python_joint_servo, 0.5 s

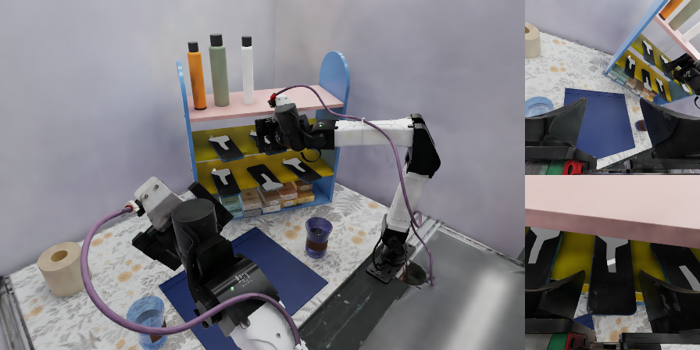R joints 29 87 78 -12 48 15, 431 -200 302, 91 -35 -22, -36 -93 2, 86. L joints -3 35 57 -31 14 -30, 230 235 345, 95 -29 -15, -17 -83 52, 86. Camera -201 457 750, 60 -59 -54, -70 -71 0
right.servo_j([0.504, 1.522, 1.367, -0.205, 0.842, 0.257])
right.gripper.move(0.086)
left.servo_j([-0.053, 0.603, 0.993, -0.539, 0.246, -0.526])
left.gripper.move(0.086)

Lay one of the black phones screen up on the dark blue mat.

right.servo_j([0.505, 1.508, 1.266, -0.103, 0.845, 0.253])
right.gripper.move(0.055)
